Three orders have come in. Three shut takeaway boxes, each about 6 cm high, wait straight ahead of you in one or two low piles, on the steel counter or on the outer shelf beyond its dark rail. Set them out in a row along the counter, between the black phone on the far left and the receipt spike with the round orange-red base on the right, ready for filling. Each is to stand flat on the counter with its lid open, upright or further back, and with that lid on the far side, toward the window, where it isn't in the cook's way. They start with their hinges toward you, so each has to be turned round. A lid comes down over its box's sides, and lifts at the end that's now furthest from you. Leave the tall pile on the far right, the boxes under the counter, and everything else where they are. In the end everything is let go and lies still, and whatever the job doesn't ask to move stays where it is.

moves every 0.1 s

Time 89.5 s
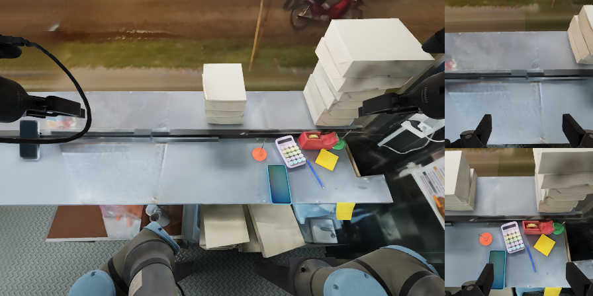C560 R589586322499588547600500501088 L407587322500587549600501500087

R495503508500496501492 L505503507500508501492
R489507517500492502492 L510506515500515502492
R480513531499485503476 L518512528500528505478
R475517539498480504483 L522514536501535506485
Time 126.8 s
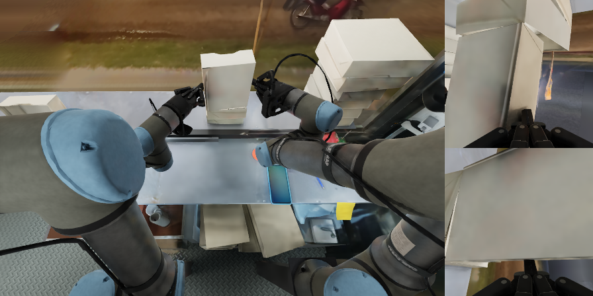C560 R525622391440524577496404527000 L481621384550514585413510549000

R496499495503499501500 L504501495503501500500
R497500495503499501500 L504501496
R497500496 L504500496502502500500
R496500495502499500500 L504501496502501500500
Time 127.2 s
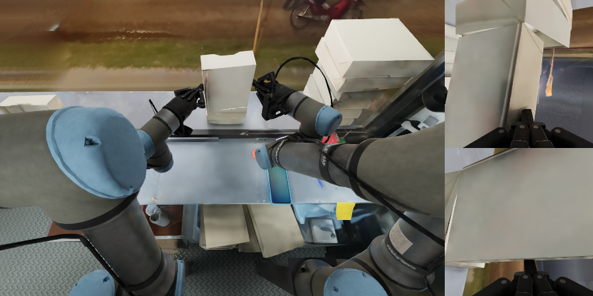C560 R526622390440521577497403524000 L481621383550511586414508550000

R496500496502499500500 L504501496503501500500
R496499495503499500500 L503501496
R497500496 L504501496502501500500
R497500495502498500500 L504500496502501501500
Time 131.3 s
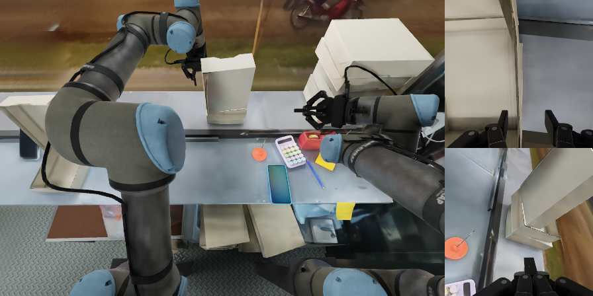C560 R564629360430554547499434575000 L477647415504600492401503489052

R508499492495500501500 L512507506488497502505
R503499497 L506505502495499501500
L501503499
hold
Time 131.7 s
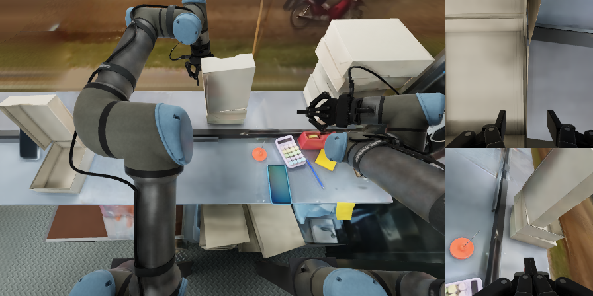C560 R565629358429554545500436577000 L479649416503599485401501488055

hold
hold
L500507501
L500513501
L500522501500499500490
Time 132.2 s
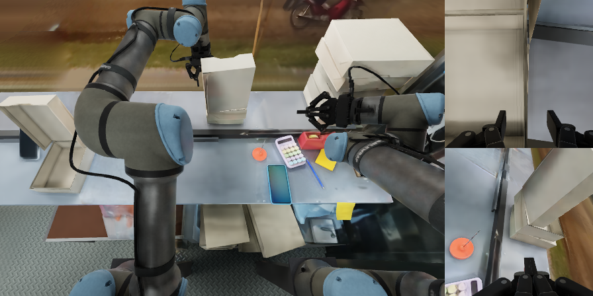C560 R565629359429554545500436577000 L479651417503599486401501488055

L501527500500499500490
L501529500500499500477
L500527500500500500486
L500521500500500500481
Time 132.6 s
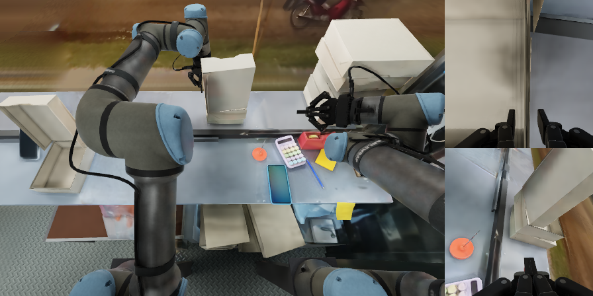C560 R565629359429554545500436577000 L479660417503599486401501487031

L500517499499500500493
L500510499499500500469
L500506499499500500475
L500502500500500500476
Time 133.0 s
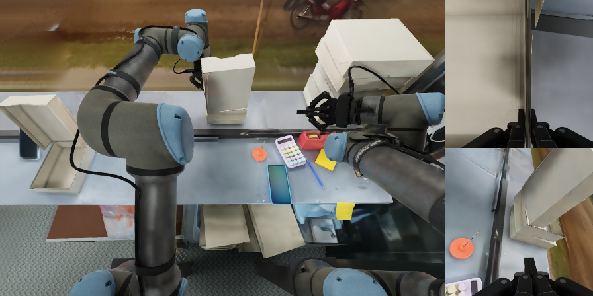C560 R565629359429554545500436577000 L479663417503599486401501487005

L500501500500500500492
hold
hold
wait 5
L500493500
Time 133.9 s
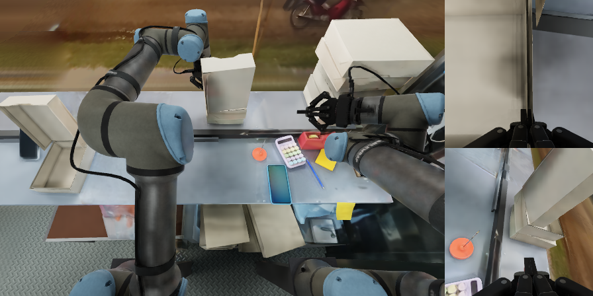C560 R565629359429554545500436577000 L479663417503599485401501487002

L500485500
L500476501
L500472501
L500479501
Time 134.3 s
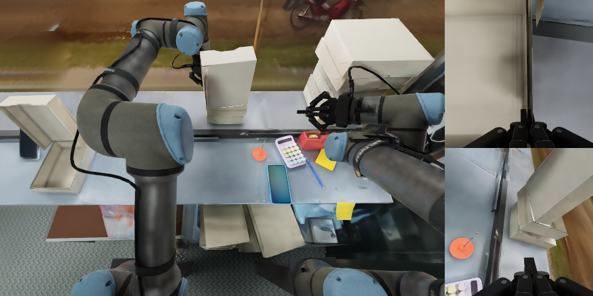C560 R565629359429554545500436577000 L479657416503599485401501487002

L500488501
L500495501
L500496501
L500496501
L500496501
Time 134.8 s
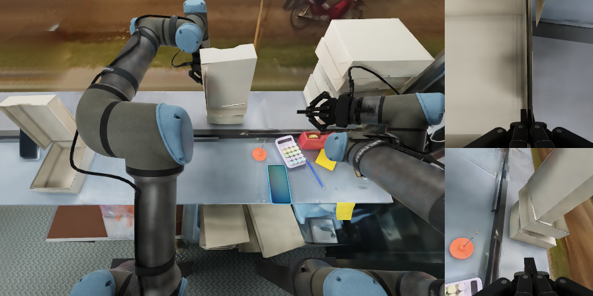C560 R565629359429554545500436577000 L479656417503599485401501487002

L500497501
L500498501
hold
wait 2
L491499490500494500498
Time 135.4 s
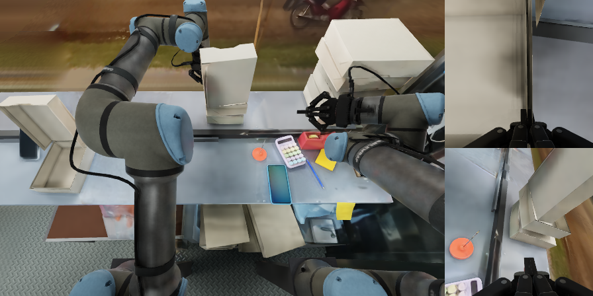C560 R565629359429554545500436577000 L479655416503599485401501486002

L481499480500488500498
L465500462500477500498
L456501453500471500498
L453500445500466500498
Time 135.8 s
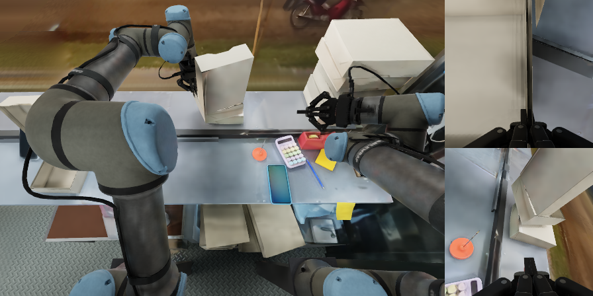C560 R565629359429554545500436577000 L466655403507599487409501458002

L455500446500467500498
L459500446500467500498
L461500446500467500498
L465500447500467500498
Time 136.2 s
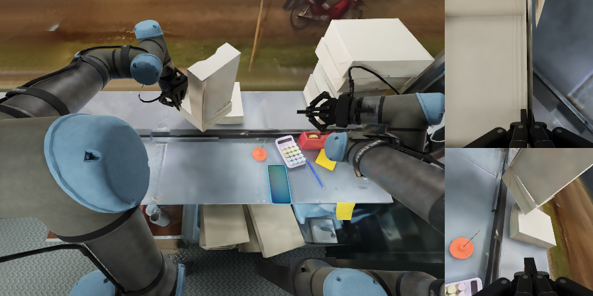C560 R565629359429554545500436577000 L451655383511599491435501424002

L467501447500467500498
L470502449500467499498
L472502450500466499498
L474503453499467499498
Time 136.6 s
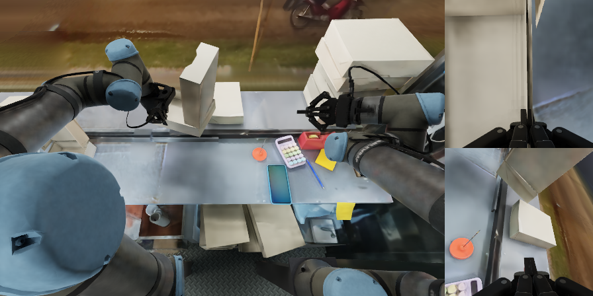C560 R565629359429554545500436577000 L440655364515599497472501404002

L476504454499467500498
L478506457499467500498
L480506458500466500498
L480508461500467500498
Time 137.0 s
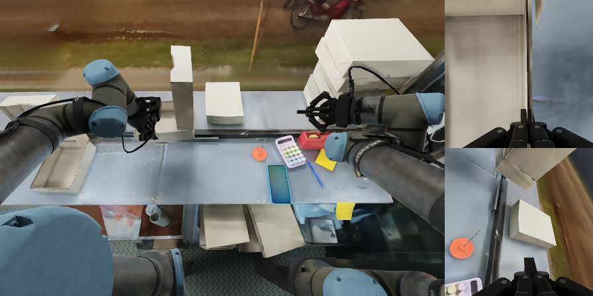C560 R565629359429554545500436577000 L432657348515599503514501401002

L481509462500467500498
L482511466500467500498
L482512468500467500498
L482513472499467500498
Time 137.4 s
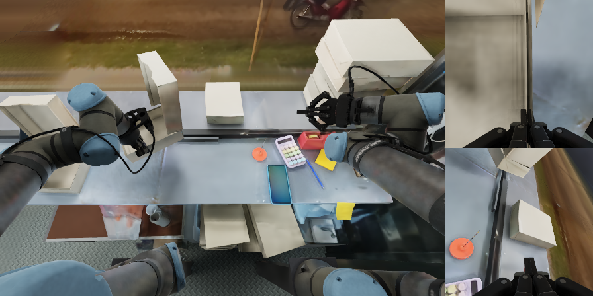C560 R565629359429554545500436577000 L425660336512599509554501416002

L482513474499467499498
L482513477500466499498
L481514479500467500498
L480514483500467500498
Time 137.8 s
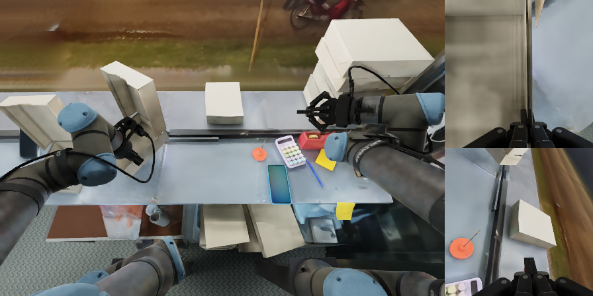C560 R565629359429554545500436577000 L418665328508599513584501446002

L479514485499467500498
L478514488500467500498
L477515490499467500498
L474521493500473499498
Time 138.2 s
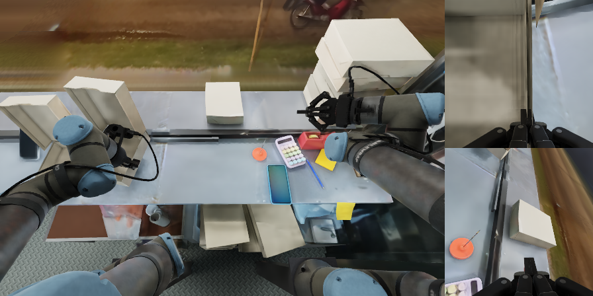C560 R565629359429554545500436577000 L409670324501599515599501484002

L473527494499479499498
L474535497499489499498
L477539499499494500498
L486533500
